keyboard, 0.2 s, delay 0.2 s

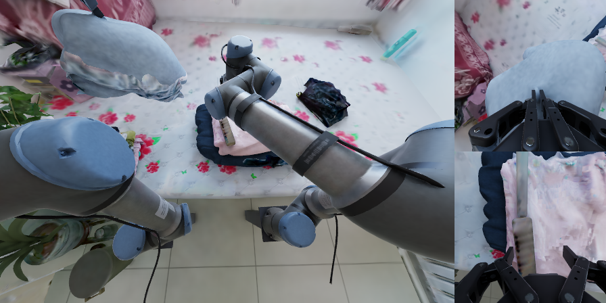R 37 522 421, -2 100 -1, 98 2 22, 88. L -407 205 566, -4 93 37, 77 27 -58, 9. Camera 761, 3 92 40, 100 -3 0

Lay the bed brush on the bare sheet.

L> x9
